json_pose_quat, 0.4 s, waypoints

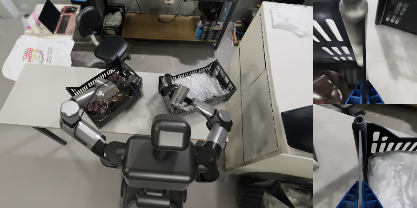R 519 -9 153, 63 30 -72, 42 -91 -1, 4. L 488 197 149, 46 -46 -76, -68 -73 3, 5. Camera -163 19 1234, 46 2 -89, 8 -100 2
{"right": {"position": [0.519, -0.009, 0.153], "rotation": [0.086, -0.905, -0.200, -0.365], "gripper": 0.004}, "left": {"position": [0.488, 0.197, 0.149], "rotation": [0.138, 0.874, -0.339, 0.318], "gripper": 0.005}}

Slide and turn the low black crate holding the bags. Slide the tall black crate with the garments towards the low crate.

{"right": {"position": [0.581, 0.010, 0.154], "rotation": [0.029, -0.925, -0.070, -0.373], "gripper": 0.000}, "left": {"position": [0.431, 0.173, 0.158], "rotation": [0.170, 0.837, -0.416, 0.313], "gripper": 0.000}}
